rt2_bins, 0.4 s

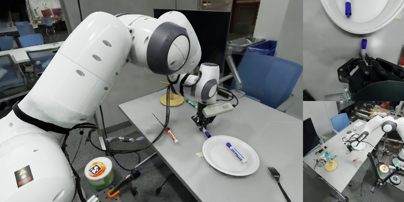R 664 166 20, 0 0 -100, -97 26 0, 18. Camera 82 -313 622, 44 74 -51, 84 -54 -6

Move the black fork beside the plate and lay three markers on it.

0 120 90 154 128 128 128 255
